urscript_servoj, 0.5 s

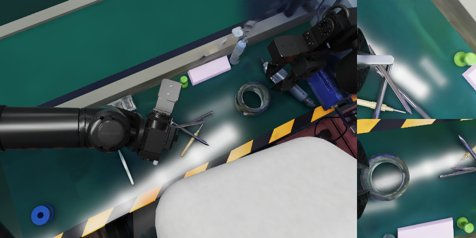R joints -43 -58 48 -118 10 36 88, 399 -222 152, -6 24 -97, 98 21 0, 29. L joints -82 47 -113 -130 129 14 66, 302 82 74, 26 -10 -96, -38 -92 0, 12. Camera 148 58 846, 23 -2 -97, -7 -100 0
servoj([-0.7420, -1.0196, 0.8320, -2.0595, 0.1775, 0.6355, 1.5326]) # right
rq_move(176) # right
servoj([-1.4272, 0.8253, -1.9799, -2.2720, 2.2481, 0.2513, 1.1534]) # left
rq_move(222) # left

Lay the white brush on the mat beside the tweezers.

rq_move(177) # right
servoj([-1.3374, 0.8654, -1.9781, -2.3107, 2.2502, 0.0270, 1.2480]) # left
rq_move(255) # left
